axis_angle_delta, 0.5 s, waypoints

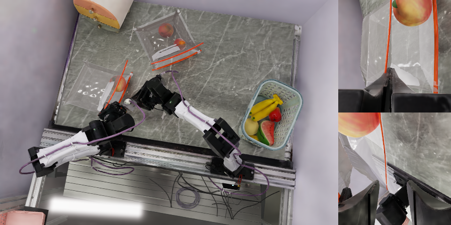R 224 184 111, 15 73 -66, -26 -62 -74, 41. L 175 290 174, 83 22 -51, -23 -70 -68, 2. Camera -52 -11 1371, 19 3 -98, 17 -99 0

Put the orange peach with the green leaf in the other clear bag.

right position: 0.2 3.3 -1.4; rotation: 0.96 0.12 0.26 4.4; gripper: 4.0
left position: 0.0 0.0 0.0; rotation: -0.80 -0.48 0.37 0.4; gripper: 0.1
